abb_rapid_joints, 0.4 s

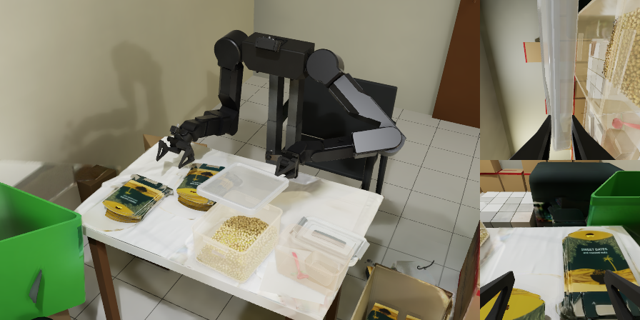R joints 1 6 -2 -113 -5 -1 44, 445 -237 169, 93 -1 -37, -1 -100 1, 99. L joints 28 -54 -71 120 -44 10 -58, 403 196 223, 99 -10 -6, -6 1 -100, 21. Camera 1718 748 1263, -73 -39 -56, -47 88 0
T_ROB_R: MoveAbsJ [1.0,5.8,-2.1,-113.0,-5.3,-0.5,43.5], vmax, fine, tool0;
T_ROB_R: g_MoveTo 99.0;
T_ROB_L: MoveAbsJ [27.9,-54.4,-71.1,119.8,-43.8,9.7,-57.9], vmax, fine, tool0;
T_ROB_L: g_MoveTo 20.8;

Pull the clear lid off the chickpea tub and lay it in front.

T_ROB_R: MoveAbsJ [0.8,5.5,-1.9,-112.9,-5.0,-0.6,43.6], vmax, fine, tool0;
T_ROB_L: MoveAbsJ [19.8,-57.3,-72.0,126.4,-49.6,9.8,-61.9], vmax, fine, tool0;
T_ROB_L: g_MoveTo 0.0;
